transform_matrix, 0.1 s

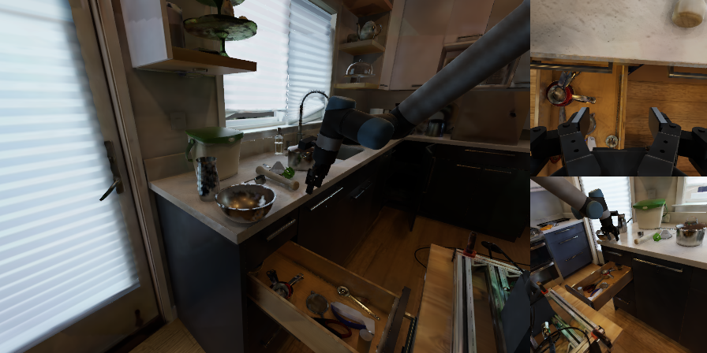R 585 -29 81, 24 -4 -97, 5 -100 5, 60. Camera 255 604 367, 62 -70 -34, -75 -66 1
matrix: 0.971 0.053 0.235 0.585 0.064 -0.997 -0.039 -0.029 0.233 0.052 -0.971 0.081; gripper: 0.060

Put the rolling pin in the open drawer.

matrix: 0.970 0.053 0.238 0.587 0.064 -0.997 -0.039 -0.029 0.235 0.053 -0.970 0.083; gripper: 0.059
